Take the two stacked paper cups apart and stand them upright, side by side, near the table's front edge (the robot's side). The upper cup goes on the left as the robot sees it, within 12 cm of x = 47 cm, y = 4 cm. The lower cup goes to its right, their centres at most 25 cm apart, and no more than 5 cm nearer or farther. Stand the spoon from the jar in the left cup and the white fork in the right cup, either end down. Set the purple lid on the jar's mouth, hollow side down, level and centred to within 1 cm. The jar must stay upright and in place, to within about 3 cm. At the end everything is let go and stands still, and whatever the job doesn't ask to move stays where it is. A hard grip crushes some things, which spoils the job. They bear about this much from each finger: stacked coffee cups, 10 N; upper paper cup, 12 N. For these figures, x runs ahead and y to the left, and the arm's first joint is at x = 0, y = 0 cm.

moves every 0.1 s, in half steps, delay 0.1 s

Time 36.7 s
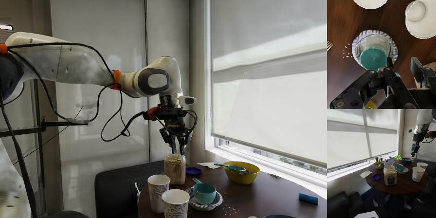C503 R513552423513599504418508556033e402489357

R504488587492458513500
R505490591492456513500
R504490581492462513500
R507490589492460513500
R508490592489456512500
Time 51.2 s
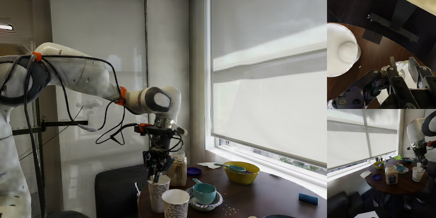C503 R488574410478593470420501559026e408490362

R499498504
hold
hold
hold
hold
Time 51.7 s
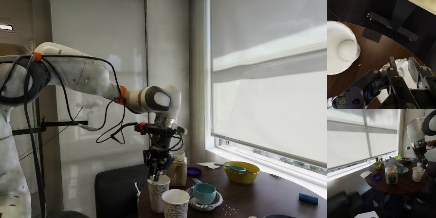C503 R488573411478593471419500559026e408490362

hold
hold
hold
hold
hold
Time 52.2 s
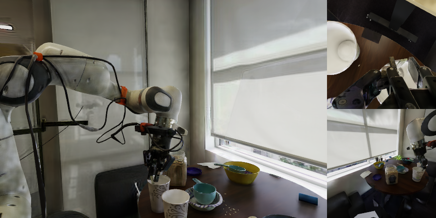C503 R488574411477593470419499559026e408490362

hold
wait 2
R503470503
R507440508
R523420511503506495519
R539416514503510491519
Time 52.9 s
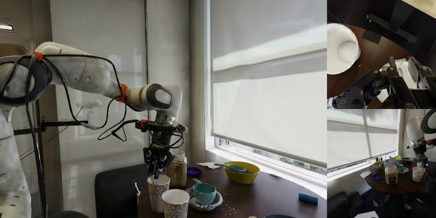C503 R489568411477593470419499559029e409490363

R563452506507520483516
R580492498507530477506
R571518493506530479500
R580536494507532477500
R587542494508534472500
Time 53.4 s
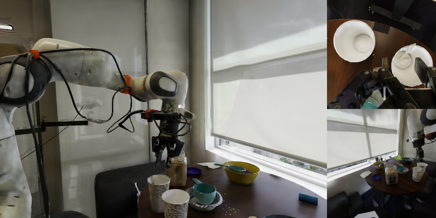C503 R500562410483596477428504569045e411490363

R573538497506528475500
R573540492508530472500
R577542491507532470500
R564536491506528473500
R570540487505530471500
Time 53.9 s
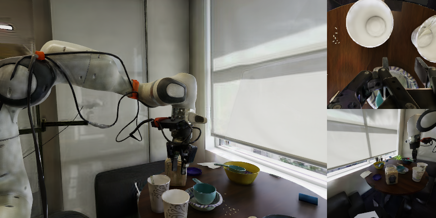C503 R514568409493599485442508581045e414490363

R577542485506532468500
R567536486505528471500
R572538482505530471500
R578540482504532469500
R567536486503528472500
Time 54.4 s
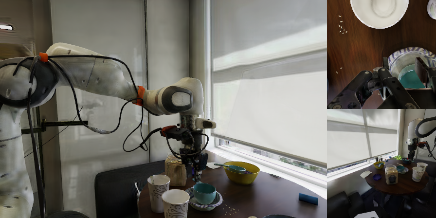C503 R528573407504599490460511591045e416491363

R571538485502528470500
R575540485504532469500
R563534487503526472500
R569536485505528471500
R575538485506530468500
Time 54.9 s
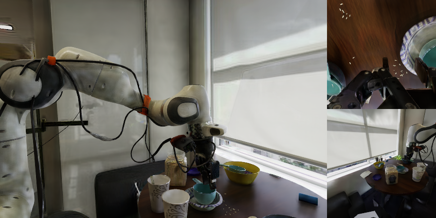C503 R541578404517598492478512597045e420492364

R564532489506526473500
R568536488506528473500
R574538488507530470500
R563532492506526473500
R564534491506526473500
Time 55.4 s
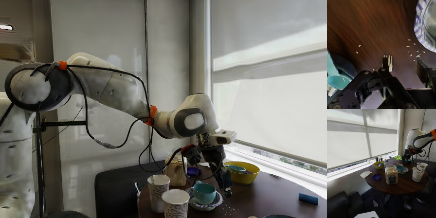C503 R555583401530595492498509600045e425493365

R561532494506526473500
R561530494506524473500
R542522501504516480500
R537518502504514482500
R535512503502512482500
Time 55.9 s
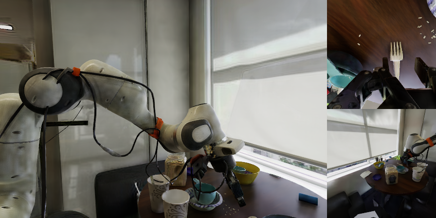C503 R564589398539592490513505599045e431496367

R535510505502512482500
R532508506503510484500
R528508509502508487500
R527508510502506487500
R527506510502506487500
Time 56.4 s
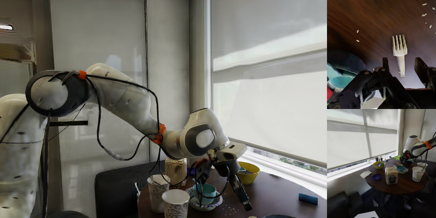C503 R569590397543589489521502598045e433497368

R525506511502504487500
R521506512502504489500
R515504514501502489500
R510502516499500492500
R506500517499498492500
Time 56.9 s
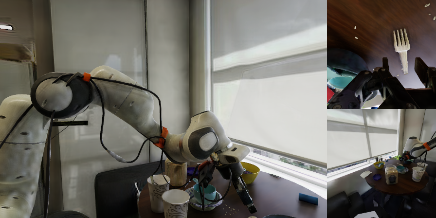C503 R572592396546588488524501597045e435498369

R504498518500498494500
R504498518500498494500
R504500518500498494500
R501500516500498494500
R499502511
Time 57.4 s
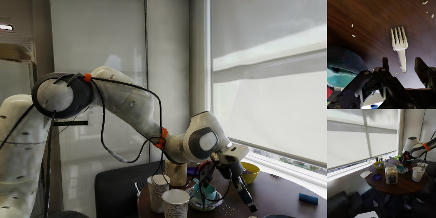C503 R573591397548587488524500597045e436498369

R497502505
R496502499
R494502496
R494502496
R493502498
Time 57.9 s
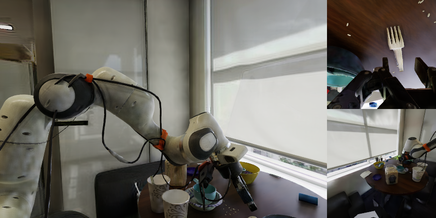C503 R573591398549586488523500597045e436498370

R494500500
R494498500
R496498499
R496496499
R496496499
R496496499
R496496499
R497498499
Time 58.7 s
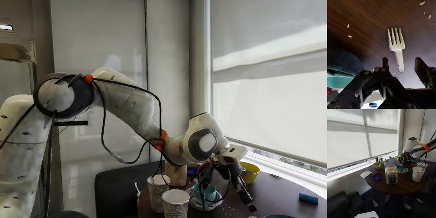C503 R573592398549586488523500597045e436498370

hold
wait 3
R508514499
R514528497
R522542497
R530552494
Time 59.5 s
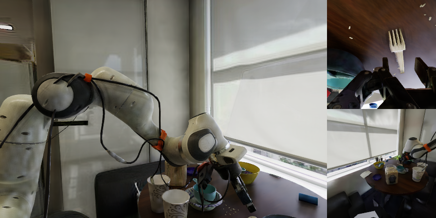C503 R572593398549587488523500597045e436498370

R535556492
R537554492
R533544493
R532532495
R529522499
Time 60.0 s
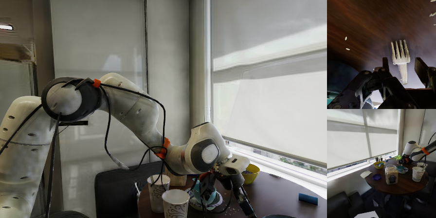C503 R574601397548587489523500597045e440500371

R529518499
R527516499
R528518497
R528518497
R527520497
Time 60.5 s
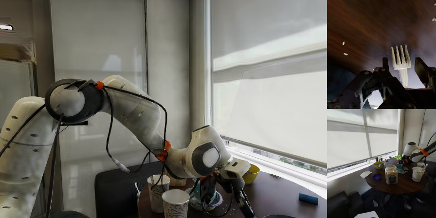C503 R574603397548587489523500597045e441501371

R527516497
R527512497
R525508498499502498460
R525508498499502498460
R525508498499502498460
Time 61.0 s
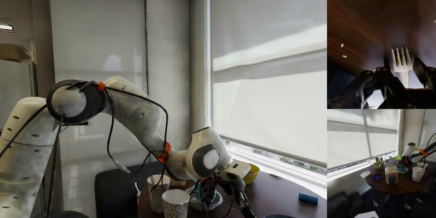C503 R575604397548587489523500597031e442502372

R521510499500502500469
R516512499500502500479
R510512499500502500478
R504512499499500503478
R497512499
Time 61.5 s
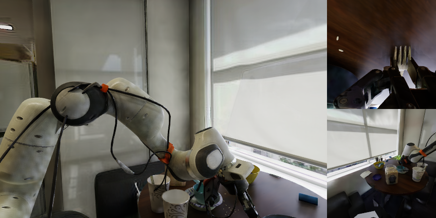C503 R578604397549586488524500597022e443503372

R496512499
R493512498
R491512499
R487496500
R485480499
R481460500
R477440499
R473416501
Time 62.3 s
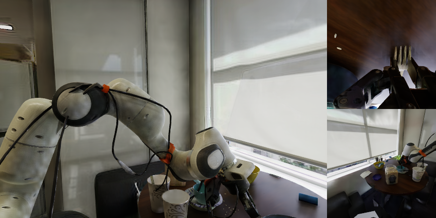C503 R579603397550586488524500597022e443503372

R468398500
R466412501
R466436501
R466462501500498506490
R469478502500498506490
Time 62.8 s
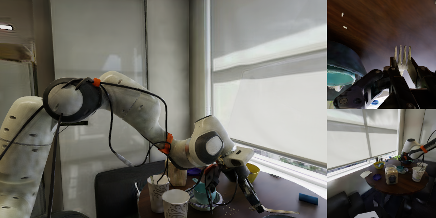C503 R579592397550585487525500597022e439500371

R472484503
R477488501
R483494499
R489498498
R493502498
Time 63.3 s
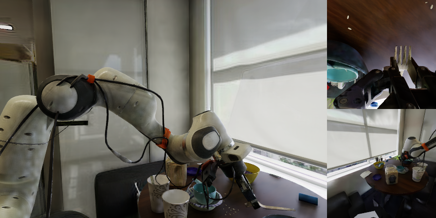C503 R575590397548587488524501597022e437499370

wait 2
R505500503
R507498502
R507498502
R507498502
R507498502
R507498502
R507498502
R506498500
R506498500
R506500500
R506500500
R504500501
R505502503
R505502503
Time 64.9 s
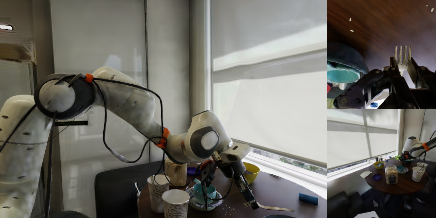C503 R575590397548587488524501597022e436499370

R504504501
R504504501
R503504501
R503502501
hold
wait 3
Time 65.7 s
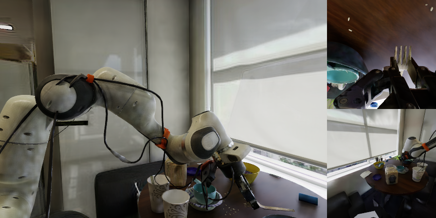C503 R575590397549587488524500597022e436499370

hold
R480460496503500516490
R460418494506500532490
R441380494509498546490
R429352495512496553490
R420344495512494555490
R420350495513492557490
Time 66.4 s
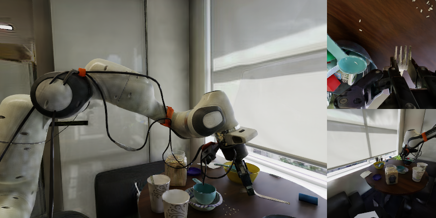C503 R568572396527596491527501596022e435498369

R420364495513492557490
R421376497513492559490
R422396499513492559490
R422412499515492558490
R421440497513494552490
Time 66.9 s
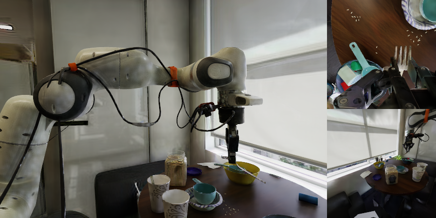C503 R550548394493600498526503597022e439500368

R418460496514494548490
R422474495512494542490
R415482493512494540490
R408486491513494538490
R408488491511494534490
